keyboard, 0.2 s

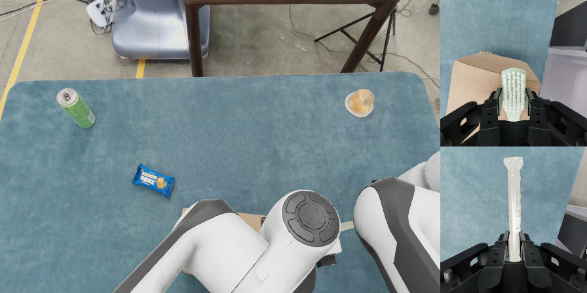R 337 650 121, 0 100 -3, 21 -3 -98, 12. L 111 680 46, 0 100 -6, 16 -6 -98, 30. Camera 864, 1 91 40, 100 -1 0

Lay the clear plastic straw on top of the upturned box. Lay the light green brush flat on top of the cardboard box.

R> w1 x1 L> f1 x10
